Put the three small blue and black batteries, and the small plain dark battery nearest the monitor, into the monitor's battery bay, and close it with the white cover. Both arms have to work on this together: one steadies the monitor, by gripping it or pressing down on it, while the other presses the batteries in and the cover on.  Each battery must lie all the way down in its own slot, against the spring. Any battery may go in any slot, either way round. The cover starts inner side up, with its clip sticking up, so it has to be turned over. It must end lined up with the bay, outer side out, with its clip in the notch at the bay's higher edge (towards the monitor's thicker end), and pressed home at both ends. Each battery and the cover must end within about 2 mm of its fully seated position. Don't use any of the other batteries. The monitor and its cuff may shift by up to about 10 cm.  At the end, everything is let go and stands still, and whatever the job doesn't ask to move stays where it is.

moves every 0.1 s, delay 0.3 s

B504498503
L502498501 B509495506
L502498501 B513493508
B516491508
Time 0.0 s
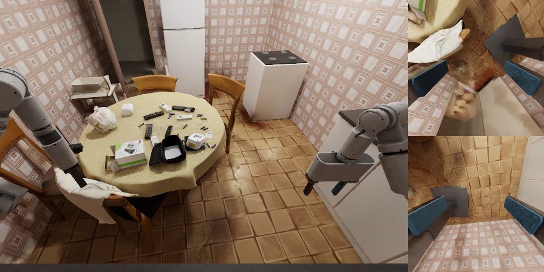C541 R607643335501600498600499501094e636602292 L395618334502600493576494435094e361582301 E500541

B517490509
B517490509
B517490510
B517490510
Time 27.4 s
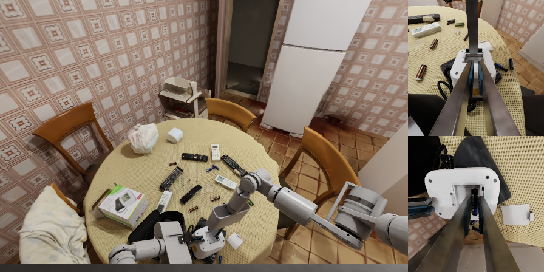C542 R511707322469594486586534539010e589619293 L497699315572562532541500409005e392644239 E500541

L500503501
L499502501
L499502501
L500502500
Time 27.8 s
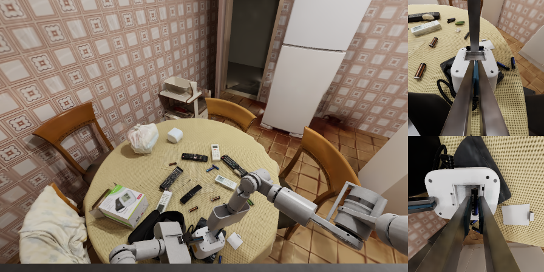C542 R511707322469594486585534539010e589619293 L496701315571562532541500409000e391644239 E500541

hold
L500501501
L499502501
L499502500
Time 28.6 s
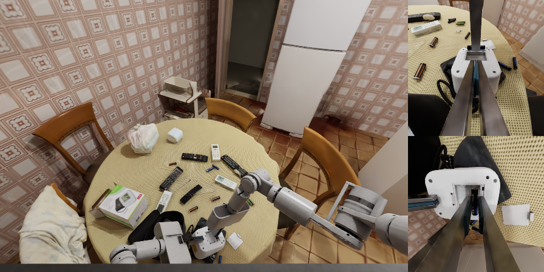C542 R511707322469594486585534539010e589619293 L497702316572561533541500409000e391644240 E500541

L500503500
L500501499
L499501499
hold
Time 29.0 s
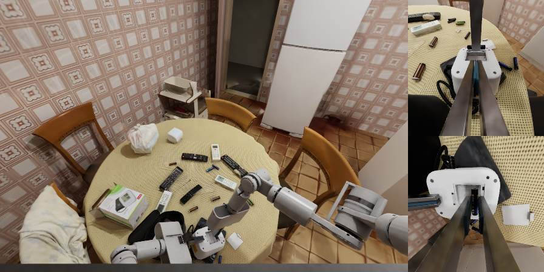C542 R511707322469594486585534539010e589619293 L497702316572561533541500409000e391644240 E500541

hold
R500501499
R500504499501501500500 L500502500
R500505499 L500502500
R500505499 L500502500
R500503499
R500502499
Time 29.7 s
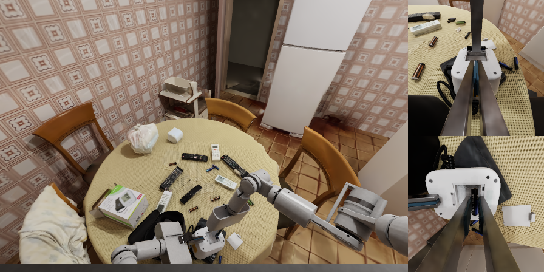C542 R510708322469594487586534539010e589620292 L497703316572561533541500409000e391644240 E500541

R499503500 L499501499
R499503500 L499502499
R499501500500500500506
R500500500500500500506
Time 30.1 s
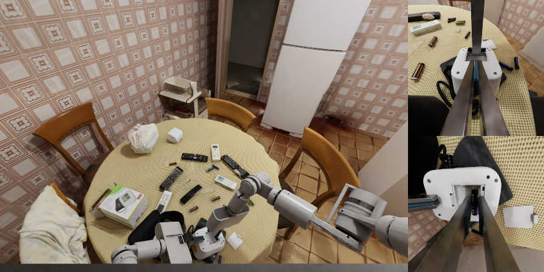C542 R510709322469594487586534539010e589620292 L497703316572561533541500409000e391644241 E500541

hold
hold
hold
hold
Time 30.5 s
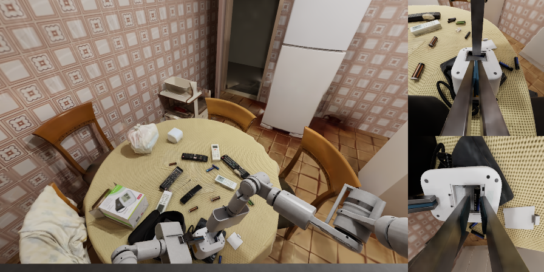C542 R510710322469594487586533539015e588620292 L497703316572561533541500409000e391644240 E500541

R500498500
R499498501
R499498501
R499497501
R499497501
R499498501
R499498501
R499498501
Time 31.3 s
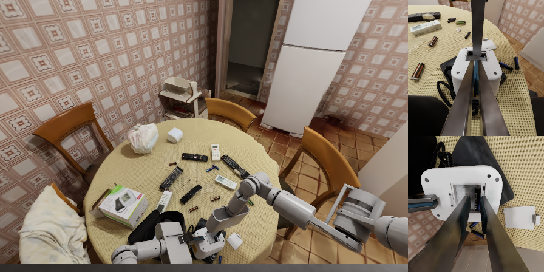C542 R510710321469594487586534539015e588620292 L497703316572561533541500409000e391644240 E500541

R499499501500500500485
R499499501500500500485
R498498501500500500494
R498498502
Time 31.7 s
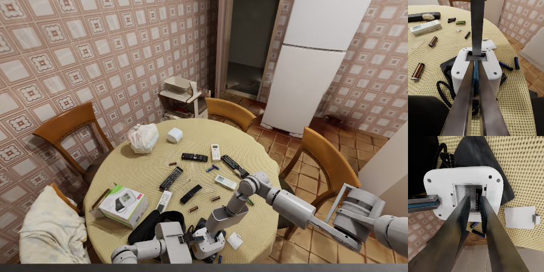C542 R509709322469594487586534539011e588620292 L497703316572561533541500409000e391644240 E500541

R498498502
R498499501
hold
hold
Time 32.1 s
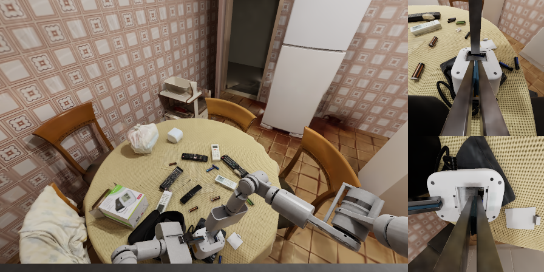C542 R509708322469594487586534539000e587620292 L497703316572561533541500409000e391644240 E500541

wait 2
R500501500
R500503500
R500503500
R500503499
R500503499
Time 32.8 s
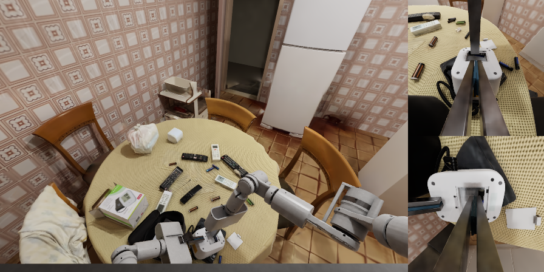C542 R509709322469594487586534539000e587619292 L497703316572561533541500409000e391644240 E500541

R500503500
R500503500
R500503500
R500503500
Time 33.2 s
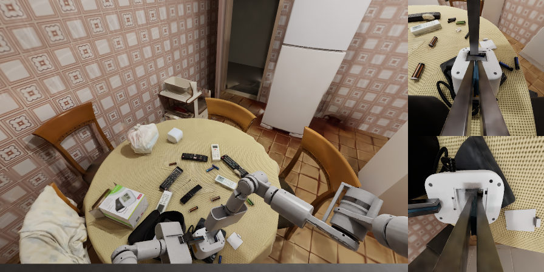C542 R509709323469594487586533539000e586619292 L497703316572561533541500409000e391644240 E500541

R500503500
hold
R500501500
R500502500
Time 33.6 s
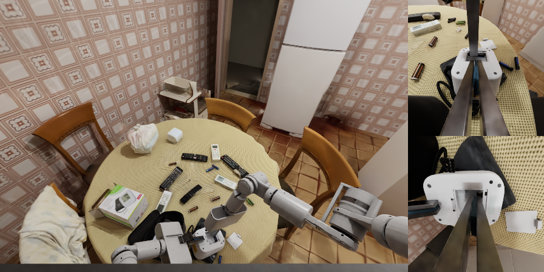C542 R508710323469594487586534539000e586619292 L497703316572561533542500409000e391644240 E500541

R500502500
R500502500
R500503500
hold
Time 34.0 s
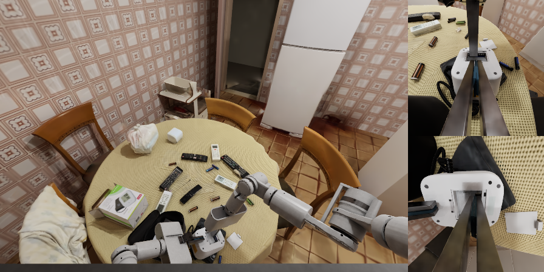C542 R508711323469594487586534539000e585619292 L497703316572561533542500409000e391644240 E500541

R500500500
hold
hold
hold
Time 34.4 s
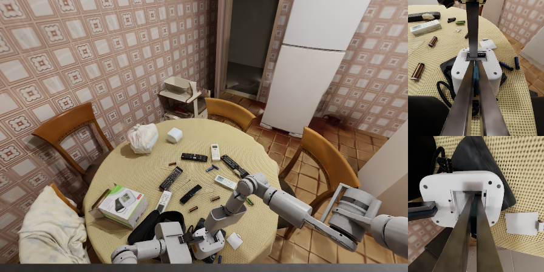C542 R508711323469594487586534539000e585619292 L497703316572561533542500409000e391644240 E500541

R504491502500500500519
R507481504500499500519
R515478509502494499528
R521477514503489498516
R514487509502493498507
R504496503
hold
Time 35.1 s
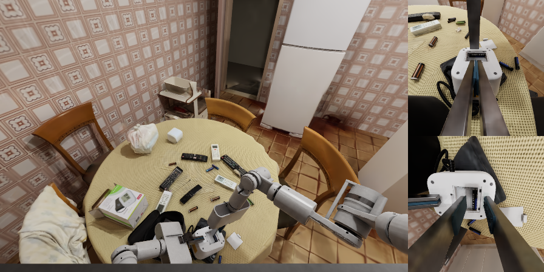C542 R513705325471595486583532545031e589618294 L497703316572561533542500409000e391644240 E500541

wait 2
R501501501500499500500e499499501
R503503501501494500500e499497502
R505505503504488499500e499495504
R509508504506484498500e499494505
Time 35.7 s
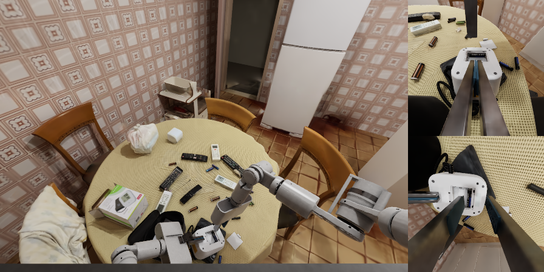C542 R515702327472595487582530549034e590616296 L497703316572561533542500409000e391644240 E500541

R513509507507480497500e499492506
R516510510507477496500e497490508
R518509512507475496500e497489508
R520509515507474496500e499489508
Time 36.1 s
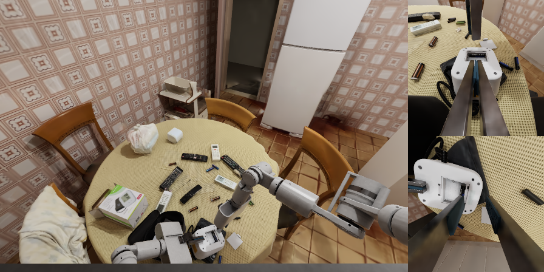C542 R519706328477597488571525566034e590614298 L497703316572561533542500409000e391644240 E500541

R523509517507474495500e499489508
R524507518507475495500e499488508
R523505518507477495500e500489508
R522503519506480495500e499490507
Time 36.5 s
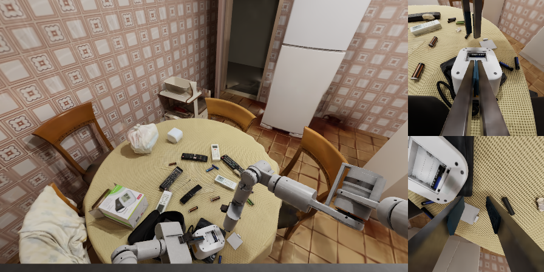C542 R527710333487599491541513590034e589610301 L497703316572561533542500409000e391644240 E500541

R519502517504483495500e497491505
R514501513503487496500e497494504
R507500507502493498500e499496502
R503500503e499498501
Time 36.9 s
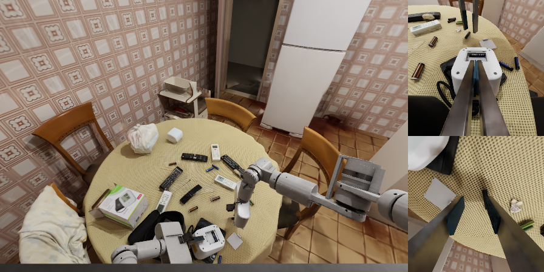C542 R537713340496600498509503600034e590606304 L497703316572561533542500409000e391644240 E500541

hold
hold
hold
hold
